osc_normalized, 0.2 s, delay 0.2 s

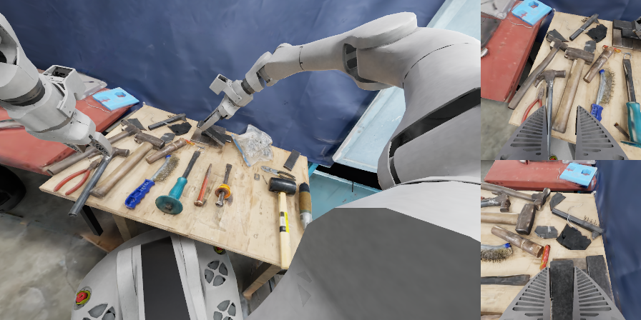R 524 -250 95, 32 43 -85, 83 -56 3, 41. L 362 110 155, 39 -15 -91, -37 -93 0, 55. Base. Head -27 47. Camera -114 -3 577, 59 -44 -68, -40 -89 23

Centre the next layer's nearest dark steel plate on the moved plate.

[-0.013, -0.024, 0.014, 0.010, -0.002, -0.005, 1.00, 0.000, 0.000, 0.000, 0.000, 0.000, 0.000, 0.08, 0.000, 0.000, 0.000, 0.000, 0.000]
